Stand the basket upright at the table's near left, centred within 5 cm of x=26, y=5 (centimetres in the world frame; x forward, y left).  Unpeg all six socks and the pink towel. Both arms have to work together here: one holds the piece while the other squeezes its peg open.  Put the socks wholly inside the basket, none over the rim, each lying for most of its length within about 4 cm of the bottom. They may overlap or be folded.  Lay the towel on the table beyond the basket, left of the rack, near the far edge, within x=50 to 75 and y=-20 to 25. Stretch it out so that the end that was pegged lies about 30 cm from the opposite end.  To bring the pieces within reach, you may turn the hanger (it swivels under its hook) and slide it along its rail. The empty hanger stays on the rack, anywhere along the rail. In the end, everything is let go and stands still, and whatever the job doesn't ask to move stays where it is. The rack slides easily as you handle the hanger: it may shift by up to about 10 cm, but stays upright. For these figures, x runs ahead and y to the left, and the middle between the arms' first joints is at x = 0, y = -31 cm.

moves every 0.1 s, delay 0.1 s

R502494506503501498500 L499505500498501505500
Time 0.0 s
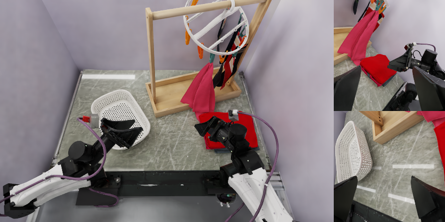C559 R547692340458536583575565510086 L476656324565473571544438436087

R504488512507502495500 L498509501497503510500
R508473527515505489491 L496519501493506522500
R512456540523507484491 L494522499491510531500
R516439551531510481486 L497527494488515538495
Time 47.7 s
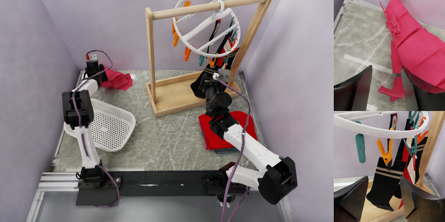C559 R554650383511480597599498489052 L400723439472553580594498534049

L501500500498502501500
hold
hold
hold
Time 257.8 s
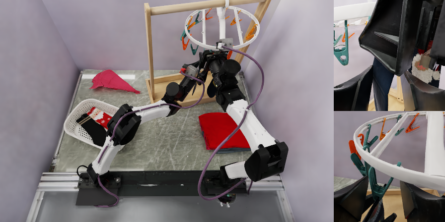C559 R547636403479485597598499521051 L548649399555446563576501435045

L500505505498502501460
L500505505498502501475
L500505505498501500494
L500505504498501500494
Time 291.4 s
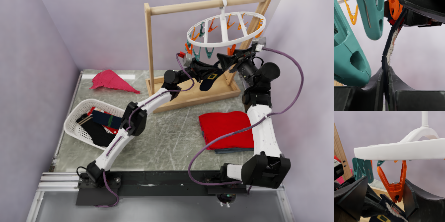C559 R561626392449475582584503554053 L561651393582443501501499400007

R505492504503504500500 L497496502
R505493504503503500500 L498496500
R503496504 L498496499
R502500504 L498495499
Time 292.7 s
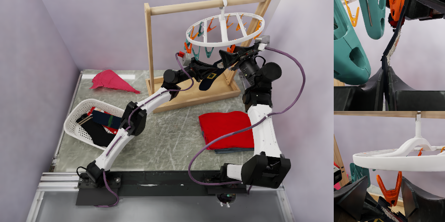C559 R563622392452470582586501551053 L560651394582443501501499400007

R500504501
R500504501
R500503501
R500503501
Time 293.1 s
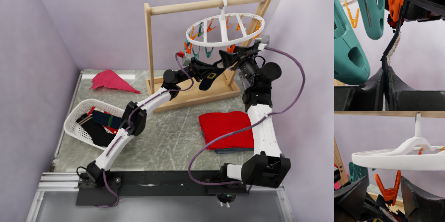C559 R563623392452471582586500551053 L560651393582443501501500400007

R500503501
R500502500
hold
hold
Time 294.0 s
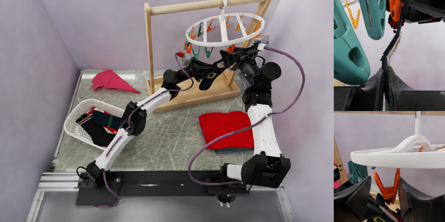C559 R564623393453471584587501549032 L560651394582442502502500400007

R495502498499497499480 L503501497
R495501497500497499482 L502500498
R495501498500497499482 L501500498
R496501498500497499482
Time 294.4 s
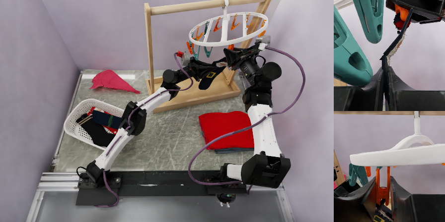C559 R564623393455471584588502548019 L559651395582442503503499400007

R496501498
R496501498
R496501498
R496501498
R496501498
R497501499 L500498498
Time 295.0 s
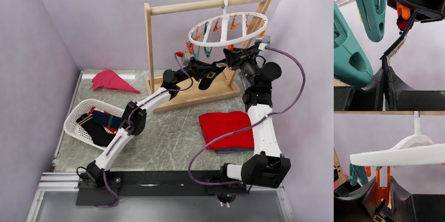C559 R564623393454471584587502549019 L559651395582443503503499400007

R497500499 L500497498
R498501499 L500497498
R498501499 L500497498
L500497498
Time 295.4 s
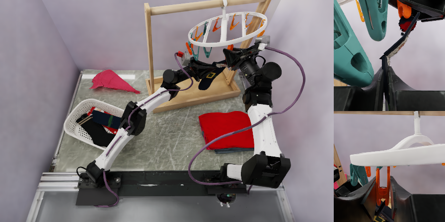C559 R564623392453471583587501549019 L559652395582443503503499400007

L500497498
L499496498
L499496498
R499502500 L499496498
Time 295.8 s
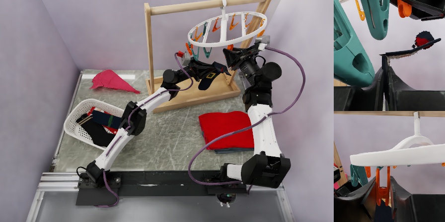C559 R563623392453471583587501550019 L559652395582443503502499400007

R500502501 L499497498
R500502500 L499496498
L499497499
L500497498
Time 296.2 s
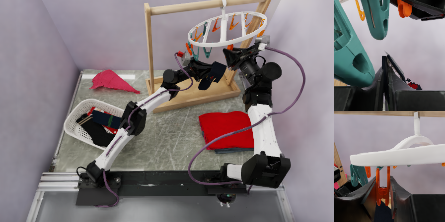C559 R563623392453471583587501550019 L559652395582443503502499400007

L499497499
L499497498
L500497499
L499497499
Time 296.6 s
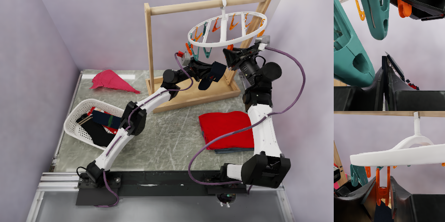C559 R563623392452471583587501550019 L559652395582443503502499400007

L500497499
L499497499
L499501499
L498505499
L497514499
L496523499
R502500502 L486525495498493502494
R505495503502504501490 L475520489498487504494
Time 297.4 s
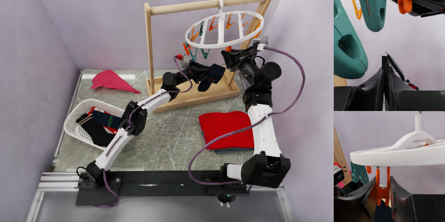C559 R562625392449474582585502553019 L559657395582443503503499400007

R506492503503505501490 L458506482500478505494
R506492503503505501490 L446481476506471503494
R505492502503504501490 L438478478508470501494
R506492502503504501490 L436488483506471502494
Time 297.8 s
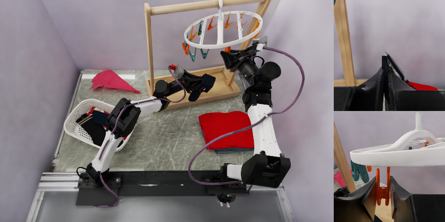C559 R561625392448474582584502554019 L548664387586453519519494402007

R506493502503504501535 L434504492503475502494
R506493502503504501535 L431520499499478504494
R505495501502503501532 L428523500498480504494
R504497501 L423519502499481504494
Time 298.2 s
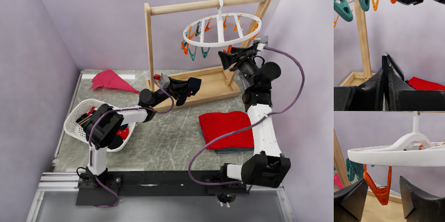C559 R562624392451472582585501552052 L529662379582454534538498407007

L426513498500483502494
L431510495501485502494
L448511497500488502494
L462512500499491502494
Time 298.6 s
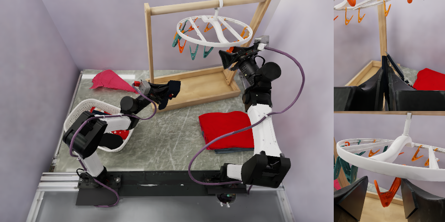C559 R563623392452471583586501551053 L509664377577456546550499414007

L480512503499494502494
L489515504498496502494
L493515505497497502494
R498501499 L494514505497497502494
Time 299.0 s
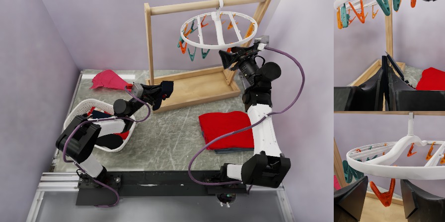C559 R563623392452471583586501551053 L501663376575455549555501417007

R498501499 L494514506497497502494
R498501499 L494514506497497502494
L495512506498497501494
L497508505
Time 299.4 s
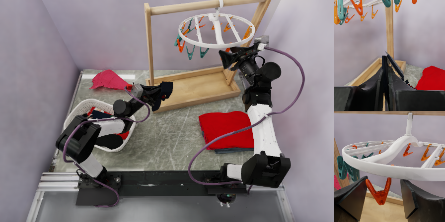C559 R563623392452471583586501551053 L500665376575457550556500417007

L499506503
L500505503
L501506502
L501505502
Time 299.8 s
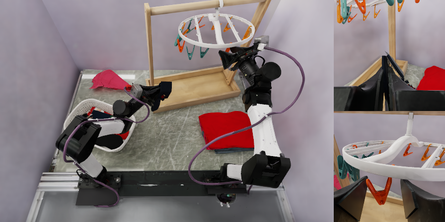C559 R563623392451471583586501551053 L499666377574456552557500418007

L501504501
hold
hold
hold
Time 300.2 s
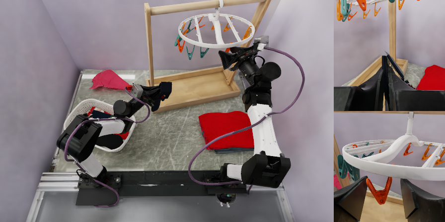C559 R562624392451472583586502551053 L500667377574457552558500418007

R503501495 L492502495497497502494
R506503491 L483504490495493503494
R512507479 L463507479490484505494
R517511470 L447503469488477506494
R518515463500501500500 L436504464485471508494
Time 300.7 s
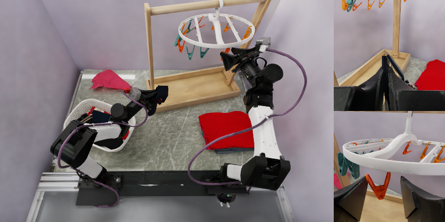C559 R565625389452473583586501550053 L493670373571464561564497423007

R515514460500501500500 L433511465483468509494
R508522460497504499508 L433528473477467509494
R503530461493508498508 L435546480471467510494
R497543463487514497518 L434558490466467507494
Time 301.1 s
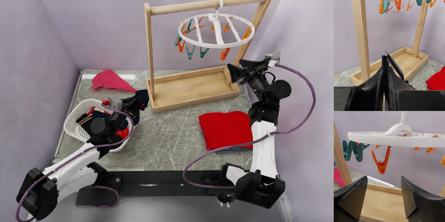C559 R570628377455473585588501547057 L472663360549468581584492446007

R496555466482521495513 L433561495465468503494
R497563472479525494519 L433561500465468497494
R503569477476528494511 L433556503466468491494
R513564488478527494511 L433546503470468486494
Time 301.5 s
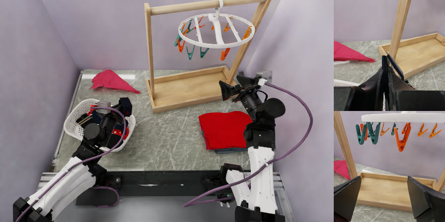C559 R564634362462479590592501539075 L455673358525488596595484473007

R519557497480525494500 L436535500474469482494
R523544504485521494500 L442526498480471479494
R520529505490515495500 L449524496484472478494
R514517504495510496500 L457527495487474477494
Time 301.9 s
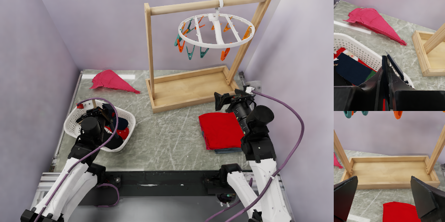C559 R564647357478496598598502522085 L430689360487517598594470518007

R509512504497506497500 L462527494491475477494
R506508503499504498500 L464524495494476478494
R504507503499503498500 L465524495497475478494
R502506503 L467527495497476479494
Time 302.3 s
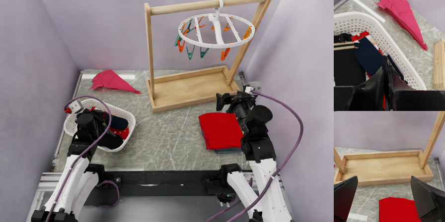C559 R567649357484500599599501516085 L416698359466532588578458546007

R501503502 L470531495497477479494
L474533496497480482494
L479532498498483484494
L485529502500487487494
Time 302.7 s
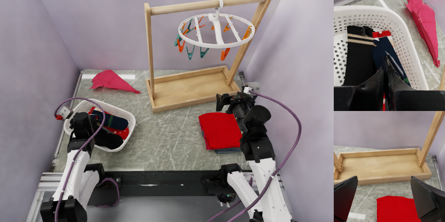C559 R567651358486501599599500514085 L405708357452544576557450565007

R499498501 L488523506503489489494
R499498501 L491518509506491491494
R499498501 L492515510507492492494
L494509510507494494494
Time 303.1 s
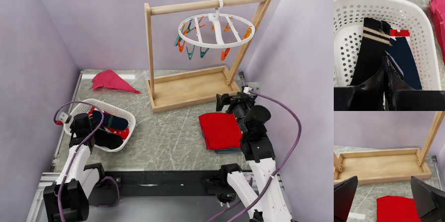C559 R567651358486501599599500514085 L401719356448553567544449574007

L495501510507496495494
L498495509507498497494
L500494507506499497494
L503495506505500497494
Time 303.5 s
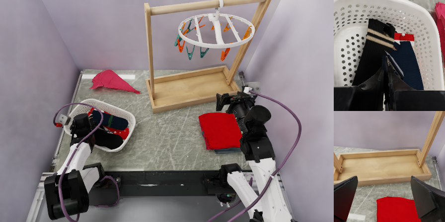C559 R567650358486500599599500514085 L399722357446553565539447575007

L503497504504500497494
L503498503503500497494
L503498503503501497494
L503498503502501498494
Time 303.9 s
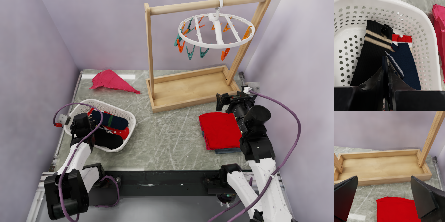C559 R567650358486500599599500514085 L399721358446551566539445574007

L502498502
L502499501
L502499501
hold
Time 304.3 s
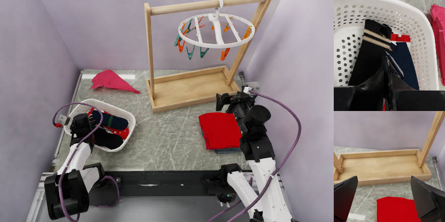C559 R567650358486500599599500514085 L399721359446551567538443573007

hold
hold
hold
hold
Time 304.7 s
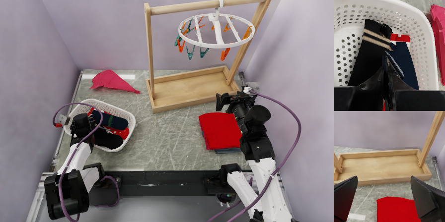C559 R567650358486500599599500514085 L399721359447551567537443573007

hold
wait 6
L500500500500500500520
L500500500500500500520
L500500500500500500518
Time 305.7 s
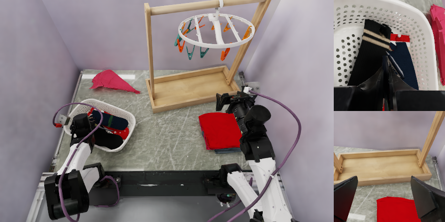C559 R567650358486500599599500514085 L399721359447551567537443573007

hold
hold
hold
hold
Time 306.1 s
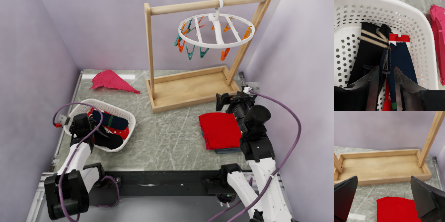C559 R567650358486500599599500514085 L399721359447551567537443573026

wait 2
L500496497
L500492494
L499484487
L499479481
L499474479495504500500
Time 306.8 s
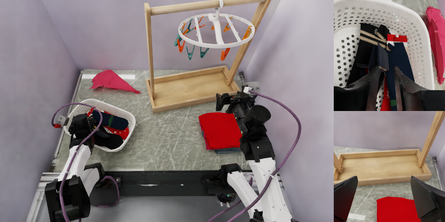C559 R567650358486500599599500514085 L399718357446549569538441572026

L499470479492507501500
L501469483483519504514
L505471485475529506514
L510475489469539508521
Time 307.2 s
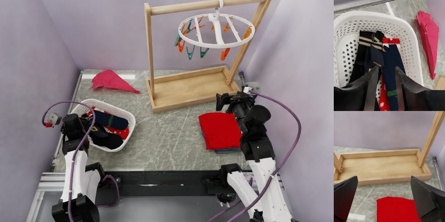C559 R567650358486500599599500514085 L397704353449548571543443570034

L516481491466545509511
L526494493466550510510
L531502493468551510500
L535508493471552510505
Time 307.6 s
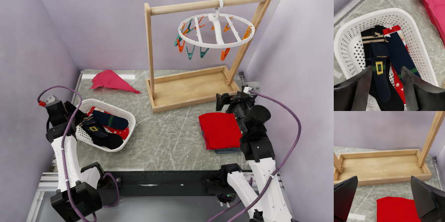C559 R567650358486500599599500514085 L398696353469564570572467562050

L536508495473552511500
L538507497475553511505
L536507498476552511500
L532506497478549510500
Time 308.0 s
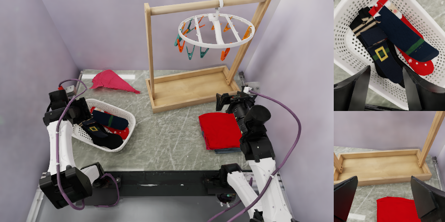C559 R567650358486500599599500514085 L408698354493580560596488527055

L529505496479546510500
L523503494483537507500
L518502492486529505500
L510501491491518503500
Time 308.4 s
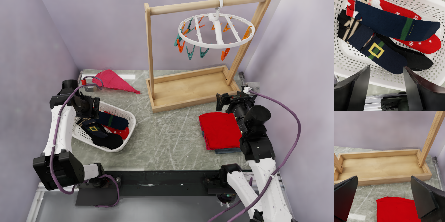C559 R567650358486500599599500514085 L415700356506589545599499488056

L506499491494511501500
L504499493496506500500
L504498495497504499500
L504497496498503499500
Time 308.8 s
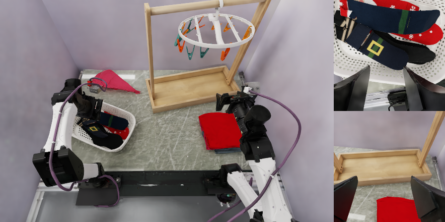C559 R567650358486500599599500514085 L416700354508591540598501478056

L504497497498503499500
L503498497498503499500
L503499498498502499500
L503501498
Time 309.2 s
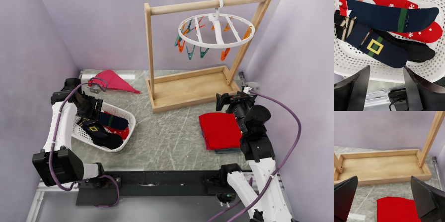C559 R567650358486500599599500514085 L417699354509592539597501476056

L502501499
hold
hold
hold
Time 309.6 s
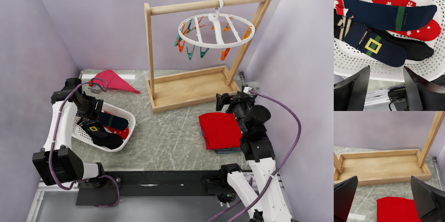C559 R567650358486500599599500514085 L417700353510592537597500475056

hold
L502505505499500500500
L505511509497501501500
L512524519492502502500
L516533528489503504500
L517539535488501506495
L515541537488500508495
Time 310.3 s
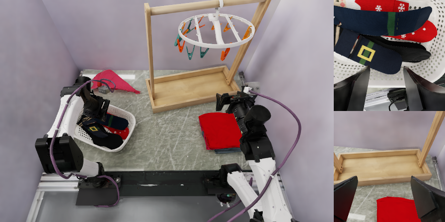C559 R567650358486500599599500514085 L423708358513596526595496468056

L509535531492498508494
L504530525495497507500
L497524515498496506500
L494520509501495505500
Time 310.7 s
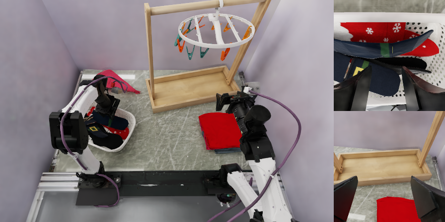C559 R567650358486500599599500514085 L429720365510599513593495465050

L494519506502496504500
L494521503502496504500
L494526498500496504500
L494529497499496504500
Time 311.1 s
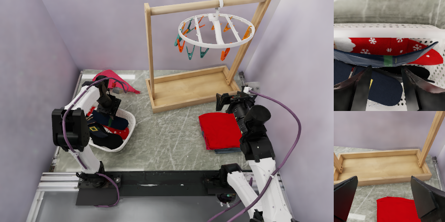C559 R567650358486500599599500514085 L428724368509598516594497465050

L495529497499496503500
L495527497499497503500
L495522497499497503500
L495518497499497503500
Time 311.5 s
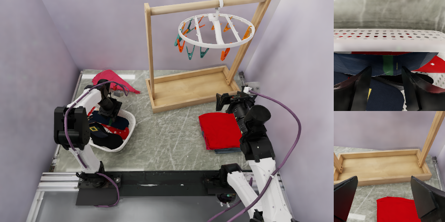C559 R567650358486500599599500514085 L428730368509598515594497466050

L495513496499497503500
L495511495499497503500
L495504493498497503500
L494498493498497503500
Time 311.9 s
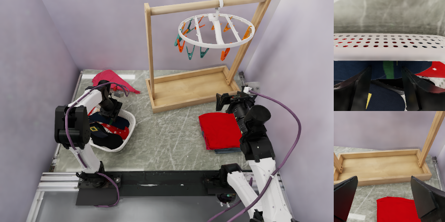C559 R567650358486500599599500514085 L428732369509598517594498466050

L494485492498497503500
L495472493498497503500
L493460494499498503500
L492453494500499504500
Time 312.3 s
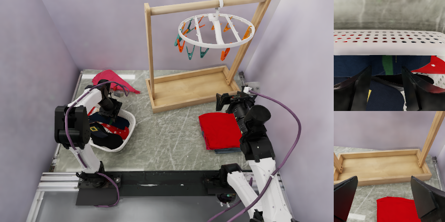C559 R567650358486500599599500514085 L428731368509599514594497466050

L479463479497510505511
L466476466494521507511
L453490454490532509520
L446497449489538509512
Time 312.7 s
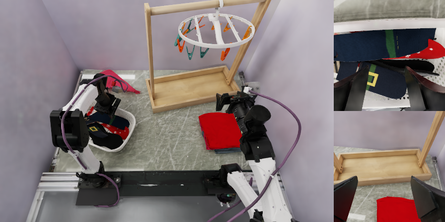C559 R567650358486500599599500514085 L427720368508598516591499459060

L451505450489537509515
L459509455489534508507
L473514469492524507505
L483518479495515505500
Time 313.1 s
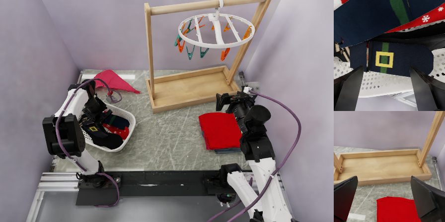C559 R567650358486500599599500514085 L412720357506600505572499431078

L489521486496508504500
L490522490498504504500
L490522494499501504500
L490525493499500504500
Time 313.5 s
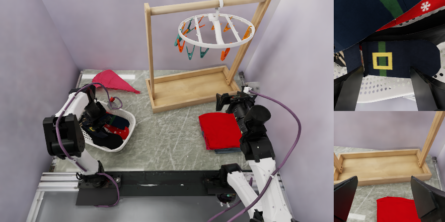C559 R567650358486500599599500514085 L411725354506600502564498423078

L491526493498499503500
L491526492498499503500
L491522492498499503500
L491517492498498503500
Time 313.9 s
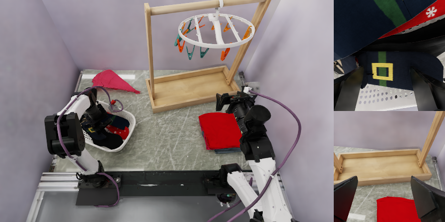C559 R567650358486500599599500514085 L411730354505600503564499423078

L491512492497498503500
L492510491497498503500
L492503489496498503500
L492497488496498503500
